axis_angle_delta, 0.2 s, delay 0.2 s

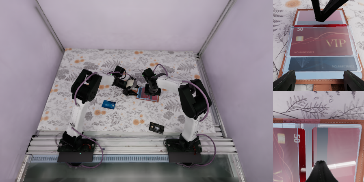R 342 -136 27, 23 -5 -97, -15 -99 2, 0. L 365 -33 15, -16 -87 -46, -98 18 0, 58. Camera -110 4 850, 49 -4 -87, 0 -100 4

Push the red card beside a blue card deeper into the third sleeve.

right position: 0.8 1.6 0.1; rotation: 0.00 -0.21 -0.98 1.7
left position: -0.1 0.1 -0.2; rotation: 0.82 0.49 0.29 1.2; gripper: 5.8
